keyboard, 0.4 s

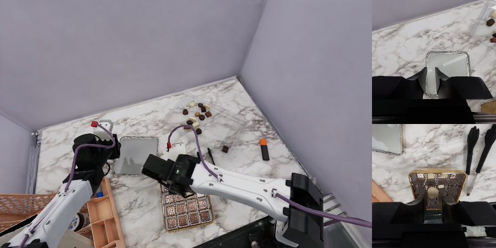R -25 649 139, -7 95 31, 98 1 19, 30. L -300 660 308, 1 53 85, 100 0 -1, 26. Camera 756, 0 85 52, 100 1 0

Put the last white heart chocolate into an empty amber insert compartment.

R> a5 f16 s10 x30
